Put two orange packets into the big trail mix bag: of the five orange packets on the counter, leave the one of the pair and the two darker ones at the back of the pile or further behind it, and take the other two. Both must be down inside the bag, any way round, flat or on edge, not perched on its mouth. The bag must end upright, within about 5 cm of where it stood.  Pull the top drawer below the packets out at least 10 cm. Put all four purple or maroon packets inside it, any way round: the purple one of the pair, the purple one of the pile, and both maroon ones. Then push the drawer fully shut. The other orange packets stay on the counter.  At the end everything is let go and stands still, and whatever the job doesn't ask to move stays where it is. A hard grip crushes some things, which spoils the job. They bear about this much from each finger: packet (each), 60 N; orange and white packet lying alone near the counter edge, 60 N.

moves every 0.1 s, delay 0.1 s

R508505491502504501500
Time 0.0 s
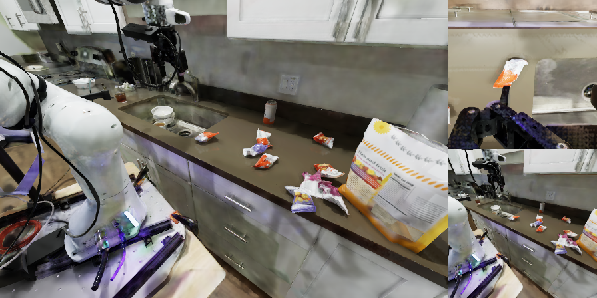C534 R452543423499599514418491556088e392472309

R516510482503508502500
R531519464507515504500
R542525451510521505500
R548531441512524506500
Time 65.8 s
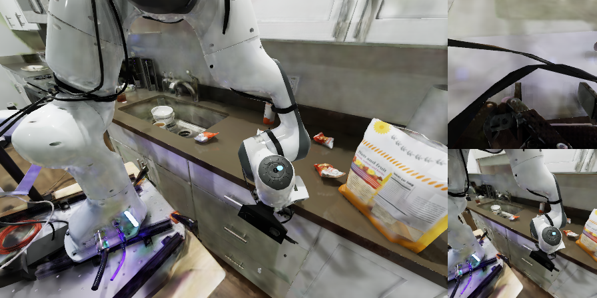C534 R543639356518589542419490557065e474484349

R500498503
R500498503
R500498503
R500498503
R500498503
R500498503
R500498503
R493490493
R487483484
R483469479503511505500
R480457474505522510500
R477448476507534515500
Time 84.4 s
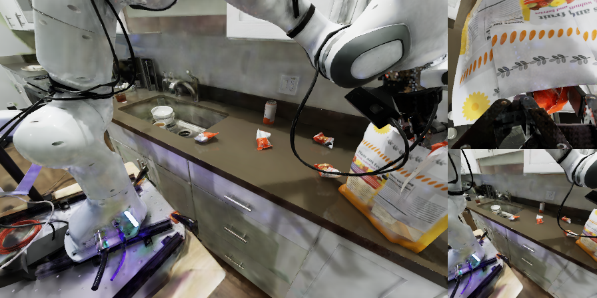C534 R616560342554584500509495600053e467478348

R488499501500500499507
R490502500
R493504498
R497504497
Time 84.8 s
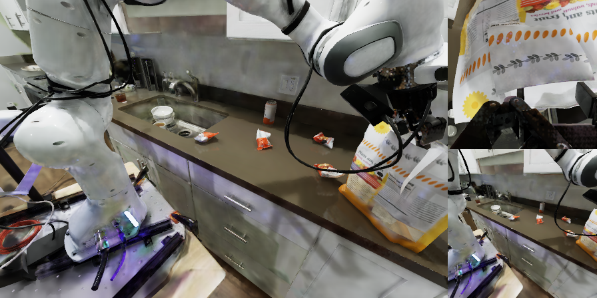C534 R613559343554584500508494599061e465476347

R500502498
R502501499
R503500500
R503500500
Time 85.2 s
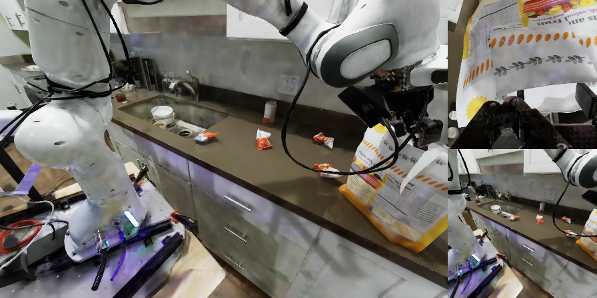C534 R612559342554584500509495600061e464476348

R503500500
R503500500
R503500500
R503500500
R503500500
R503500500
R498489500
R494478500
R485467502500500501500
R475460504
R451471514499498509500
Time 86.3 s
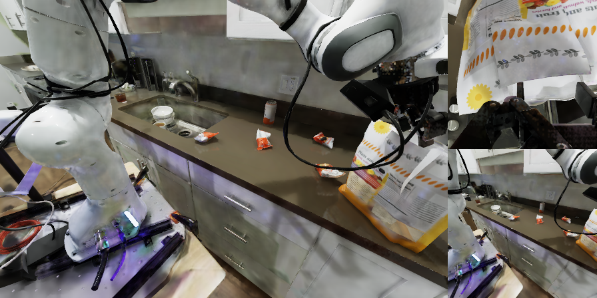C534 R612552343556583500508495600061e461474347

R429484523498497515500
R411498532498497519500
R402504536497497520500
R397507537497497521500
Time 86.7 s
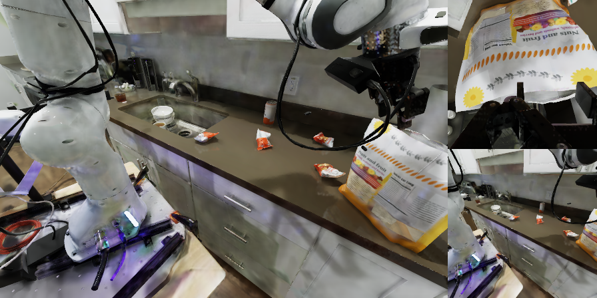C534 R592549353541591500501499600061e448468346

R396507535497497521500
R396507535497497521500
R398507535497497520500
R400508537497496520500
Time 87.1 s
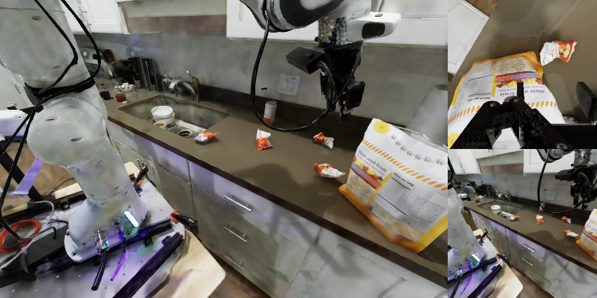C534 R568551364524597500496501600061e437464344

R403510538497496520500
R407513540497496520500
R410516542497497520500
R415520547498497520500
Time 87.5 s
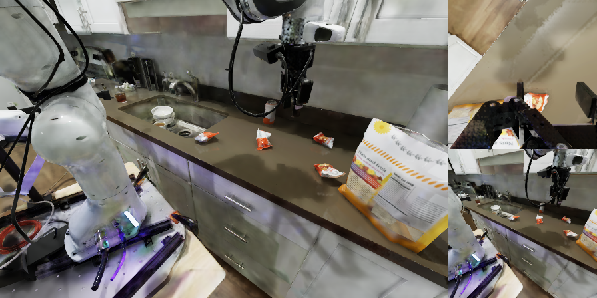C534 R543555378504600499488501599061e429462343

R418523550498497520500
R423526552498497520508
R427528553498497520508
R433531555498497520511
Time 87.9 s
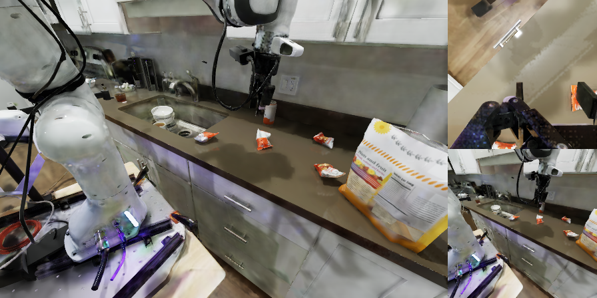C534 R518563398482598499479497598069e429462346

R438534557498497521505
R443538559497497521510
R448540562497498521506
R453540564497498520510
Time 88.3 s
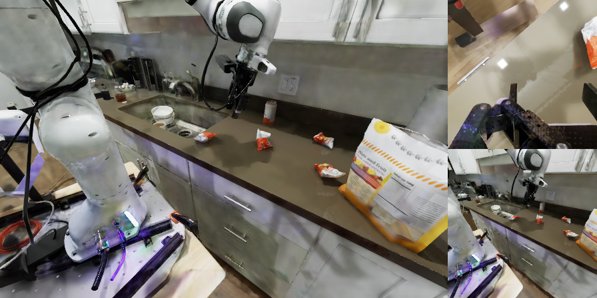C534 R502574415465594499474492596079e434464353

R456539565498498520505
R462535559497498519507
R467530552497498517500
R477521538497499513500
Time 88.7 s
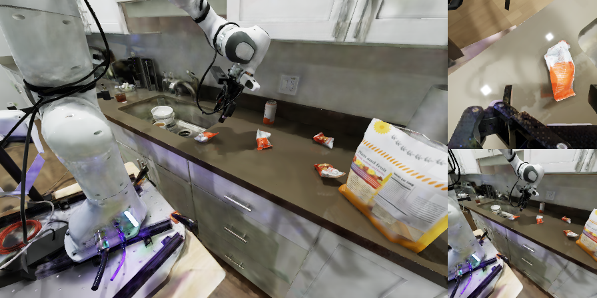C534 R489586433450587498472486595087e443469363

R484513527498500510500
R491503515498501507500
R495497507497501505500
R497494502497501504500
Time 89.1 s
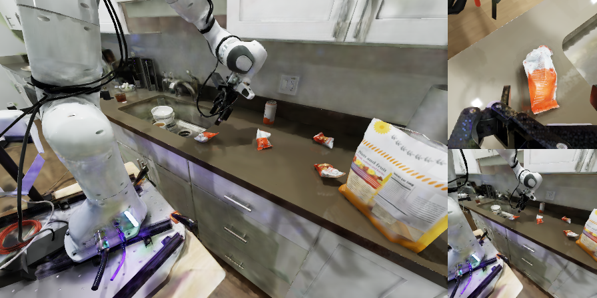C534 R486591440445583497471484594087e448473370

R497493500497501503500
R496494499497501503500
R496495499497502503500
R497497499498502502500
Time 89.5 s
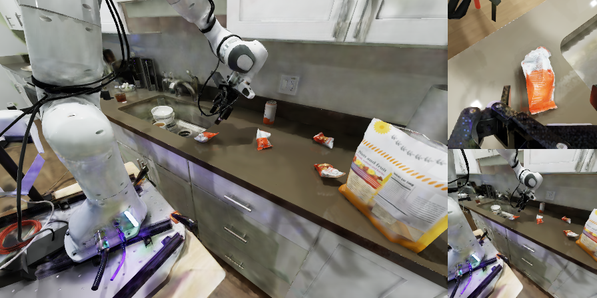C534 R485589440443582496471484594087e449473370

R499498500498502501500
hold
hold
hold
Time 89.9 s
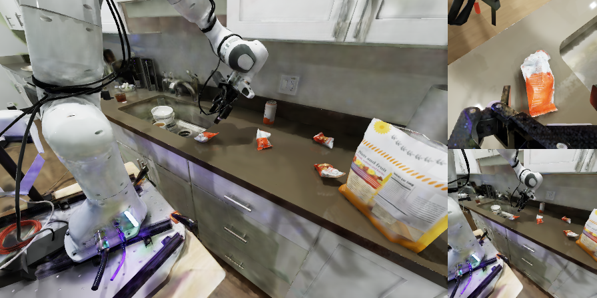C534 R485589440442582496473485595087e449474370

hold
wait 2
R495516501
R490532502
R485548503500499500500
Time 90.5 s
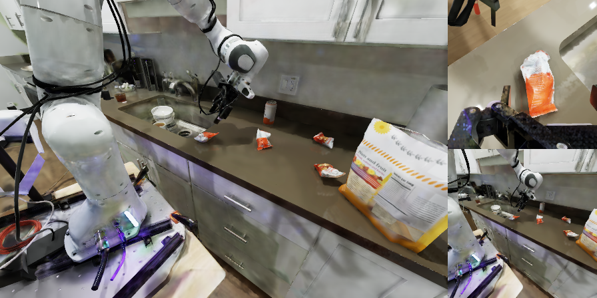C534 R484591440442581495473486595087e450475371

R483559504
R483558505
R485552504502498498500
R488543504503498498500
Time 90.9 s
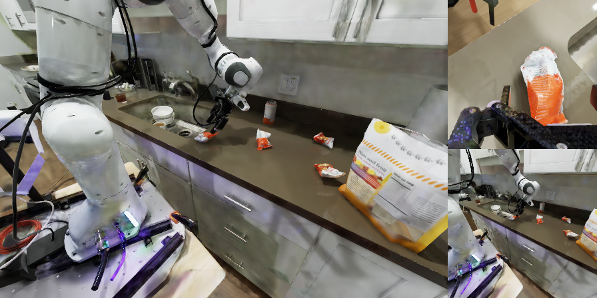C534 R479606441441580494473488596087e454479376

R491536503504498498500
R495524502504499498500
R498514500503499497500
R500507500503499497460
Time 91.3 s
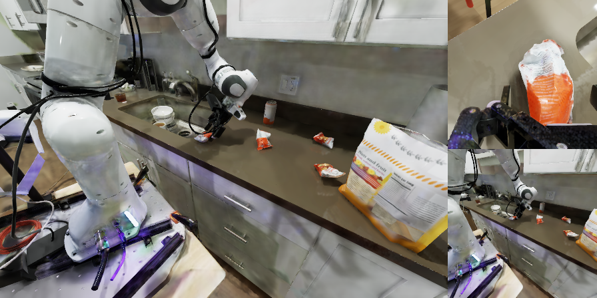C534 R477615442440580494473488596087e456482379

R500503500503498497460
R500503500503498497460
R500503500503498497460
R499502499503499498460
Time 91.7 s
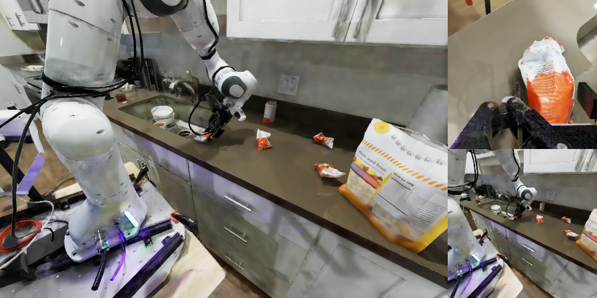C534 R477615443441581494472487595054e456482379

R499501497502499498460
R499499496501500499460
R500500495500500499460
R500500496500500500460
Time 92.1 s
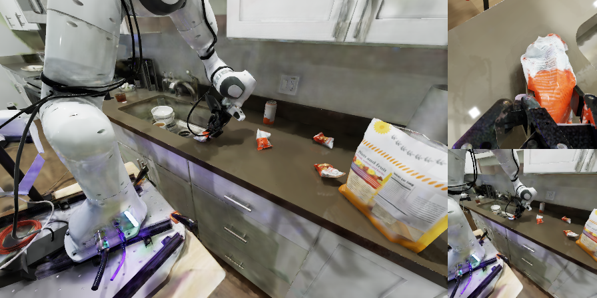C534 R477615443442582495472485595041e455481379

R500500497500500500460
hold
hold
hold
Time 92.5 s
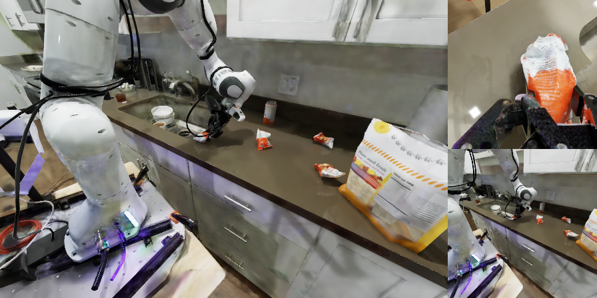C534 R477615442442582495472485595041e455481378

hold
R501487501504500497490
R501473501509500494490
R509456494513500489490
R517442484515499486490
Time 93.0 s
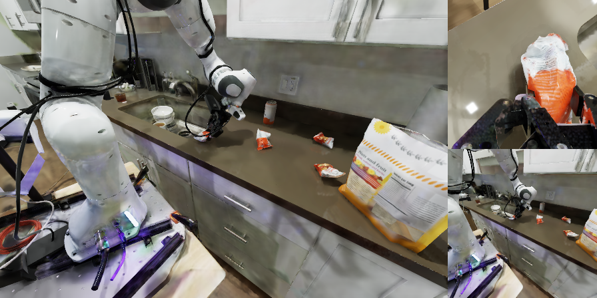C534 R478612443446584500471481594041e451477374

R532438467513499483490
R544440453510499482490
R553446443507498481490
R557451439505497481490
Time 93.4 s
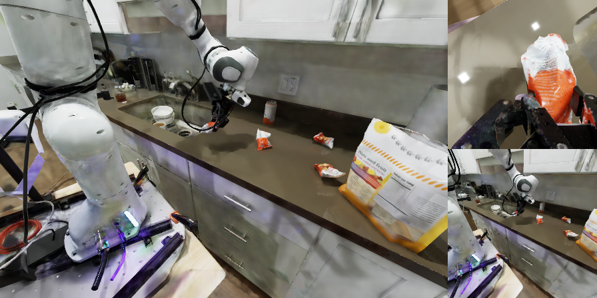C534 R490595433462592511466475591041e440468362

R558454440505497481490
R558455442504497481490
R559455443504496481490
R559454444503496481490
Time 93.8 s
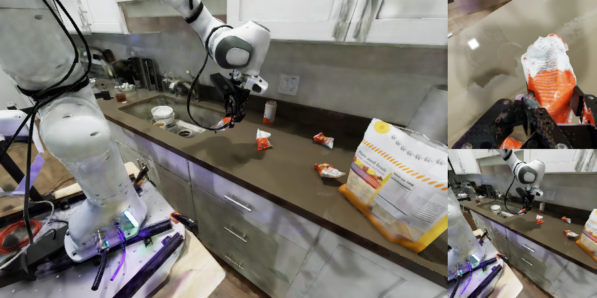C534 R509582416479596516460477588041e431463350

R560454444503496480490
R561454444503497480490
R561454444502497480490
R561454444502497481490
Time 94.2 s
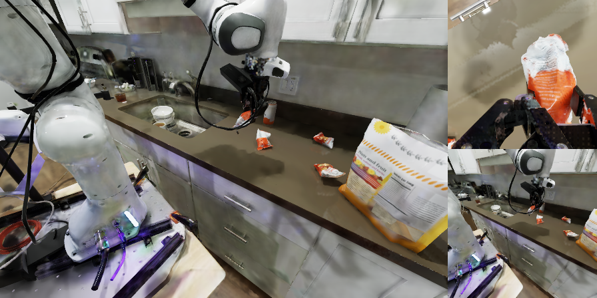C534 R529567397500598521453481586041e424462341

R561454444501496481490
R563453445501496481490
R566452445500496481490
R567452445500497481490
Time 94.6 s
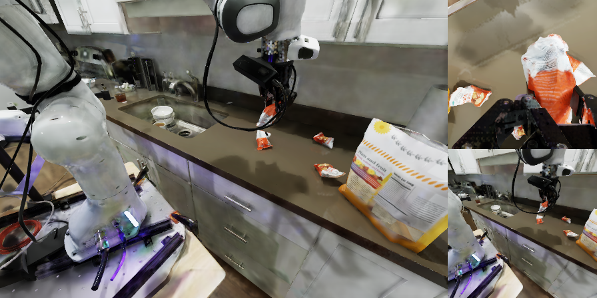C534 R544555382517595525448487585041e421462338

R568452446500497481490
R569452447500497481490
R570453448501497481490
R573455448501497481490
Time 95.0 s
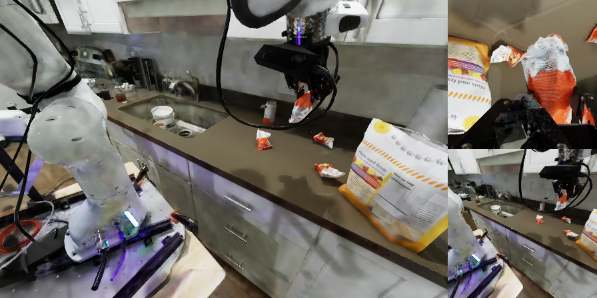C534 R561541365535589528445496583041e422462336

R577464446500497481490
R581472444499497481490
R584485443498497481490
R585494442498497481490
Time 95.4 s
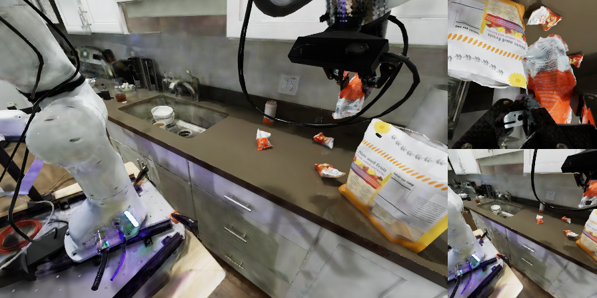C534 R579531348552579532443504582041e429462336

R579502449497498483490
R573507455497498486490
R560506469496498490490
R549504480496498492490
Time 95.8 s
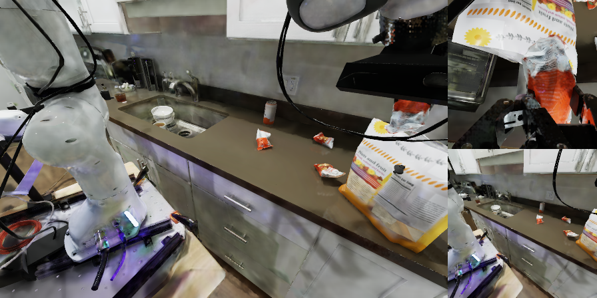C534 R596533333564570532445512582041e441465339

R535500491497498495490
R525498498498498497490
R519496501498498498490
R516496502498498498490
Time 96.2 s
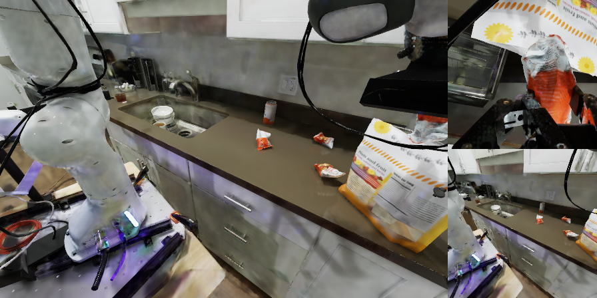C534 R601534330566569531445515582041e448467341

R514497502
R514498502
R512499502
R509500503
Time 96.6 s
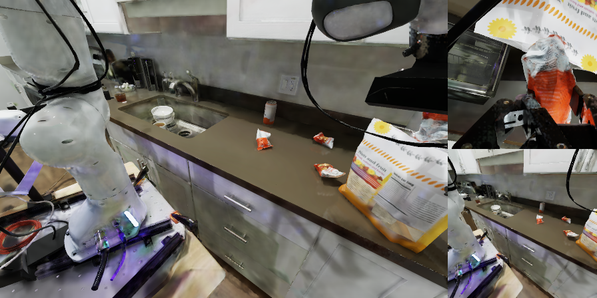C534 R603533330566568531444517581041e449467341

R505501502
R502500502
hold
R497498501
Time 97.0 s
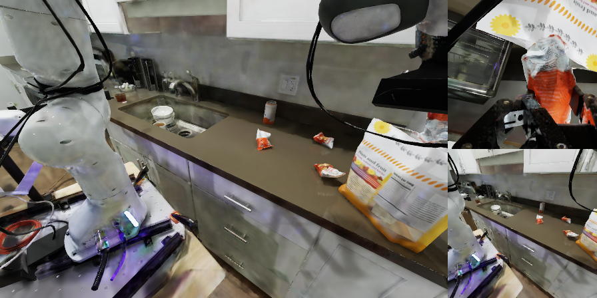C534 R605533330567568531444518581041e451468342

R497498501
R496499501
R497499502
R497499501
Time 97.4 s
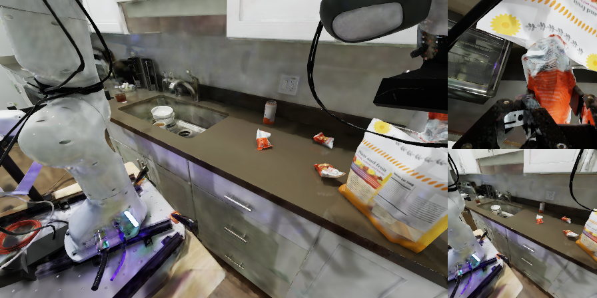C534 R605533330566568531444518581040e451468342

R497499501
R497499501
R497499501
R507499507
R517499513
R529500519
R539502522500500501490
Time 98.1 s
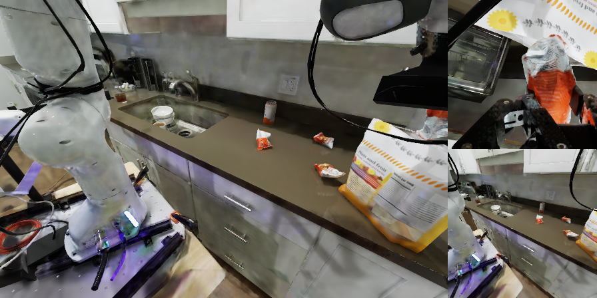C534 R607532333566567533442518580040e453469343

R546505523
R550507522
R546510518
R541513515
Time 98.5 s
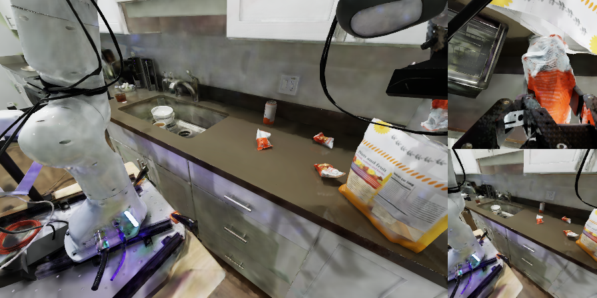C534 R616532340565568534441518579040e460473345

R530517508
R521519504
R515520500
R511519499
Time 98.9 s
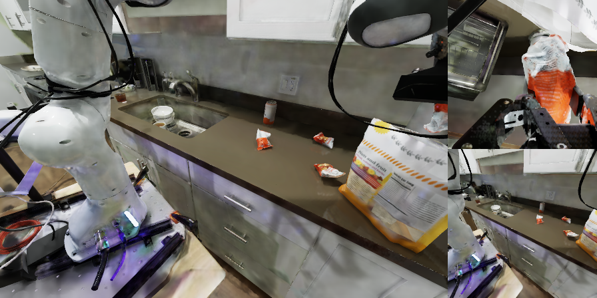C534 R621536343565568534441517579040e465477347

R510518498
R509518498
R507517497
R504517497
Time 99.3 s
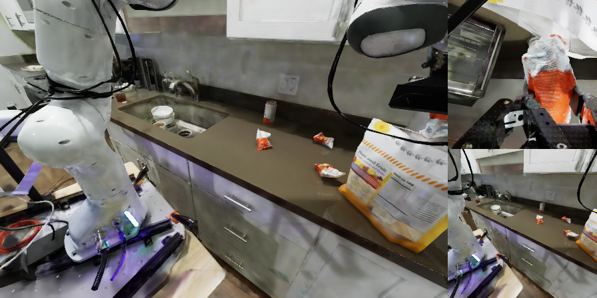C534 R622540343564569534441515580040e467478347

R503514496
R503511496
R504508496
R504507496
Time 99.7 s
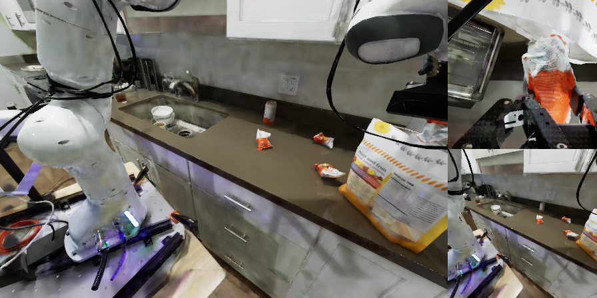C534 R622542343564569535441515579040e467478347

R504507497
R503507498
R503505498
R502502499
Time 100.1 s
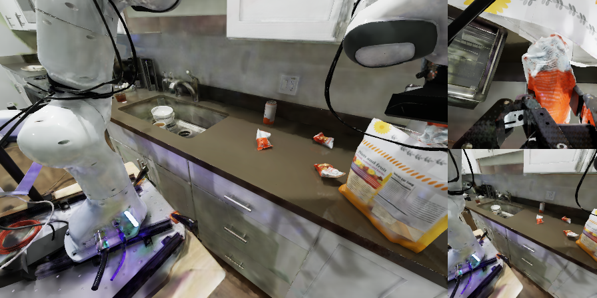C534 R622543342565568532443517580040e468478348

hold
hold
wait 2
R495504500
R489510500
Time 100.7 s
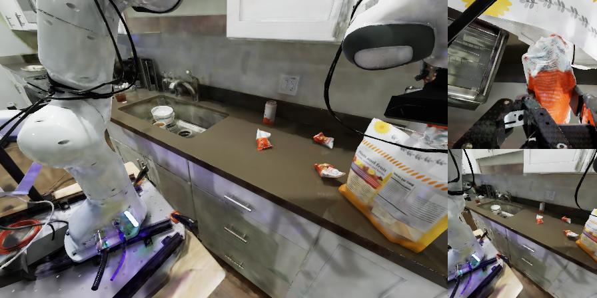C534 R623544342566568532443517580040e468479348

R484516500
R479520501
R479522502
R481522502
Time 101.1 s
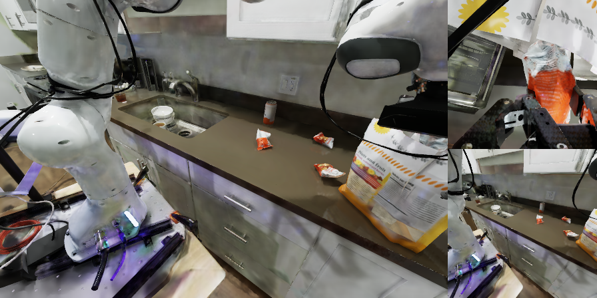C534 R620550342566568531443518581040e468479348

R485519502
R488517502
R491510502
R493504501
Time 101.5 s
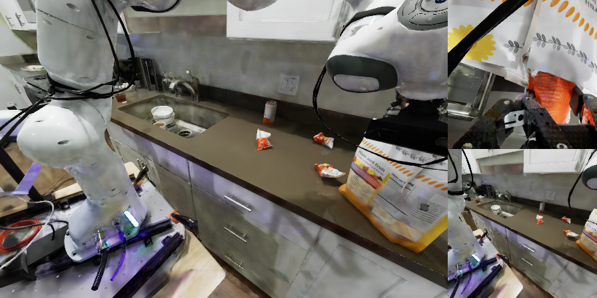C534 R618556342566569532443517580040e468478348

R494500501501499500522
R495499501501499500522
R495498501501499500522
R495498501501499500515
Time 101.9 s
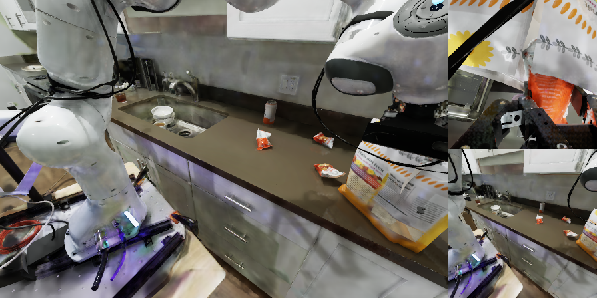C534 R618557342566568532443517580056e468478348

R495498502501499500506
R496498502
R498499501
hold
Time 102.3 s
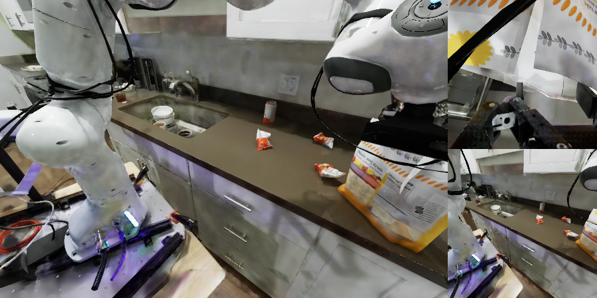C534 R617556342566568533443517580062e467478347

hold
hold
hold
hold
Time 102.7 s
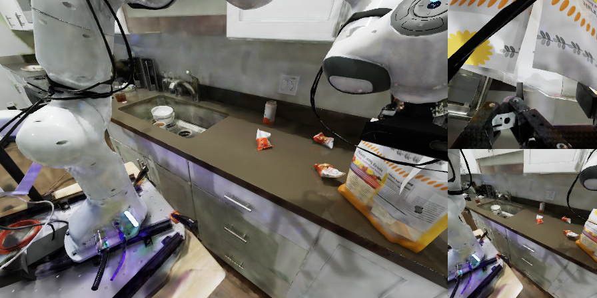C534 R616556342566568533443517580062e467477347

hold
hold
hold
R496491498
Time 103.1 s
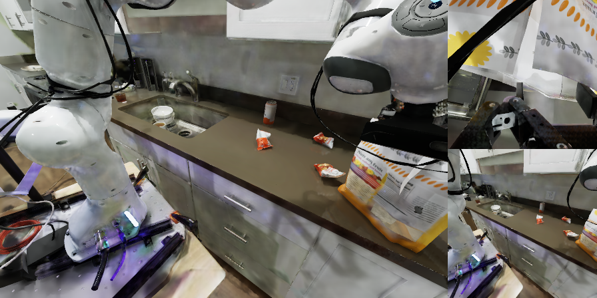C534 R616556342565568533442516580062e466477347

R491482495
R484472493
R478465490
R464463491500501502512
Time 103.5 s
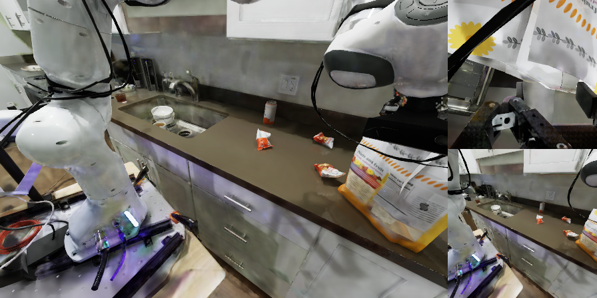C534 R615550341566567533442518579062e463475346

R453463494500501502512
R445467498500502503520
R442471501501502503510
R449479502501502502514
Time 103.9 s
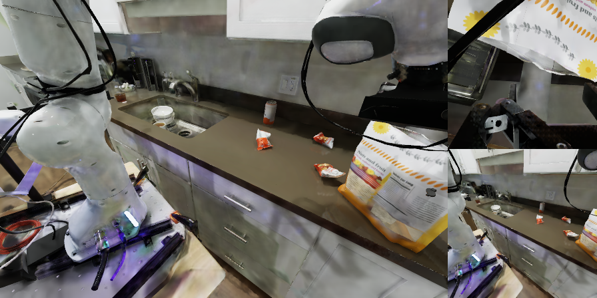C534 R604539339566567534441518579084e452469343

R458485500501503502500
R473493499500503502500
R485498497500504502500
R493501497499504501500
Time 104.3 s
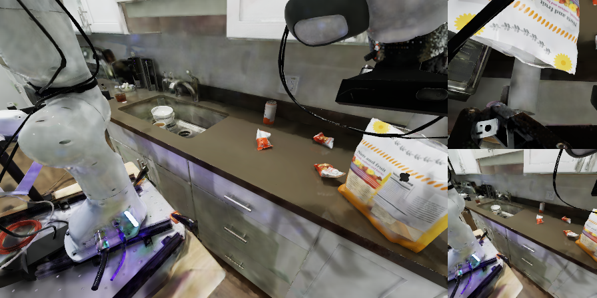C534 R594535340565567536440517578088e441465340

R498503496499504501500
R500502496499504501500
R500500496499504501500
R501499497499504500500
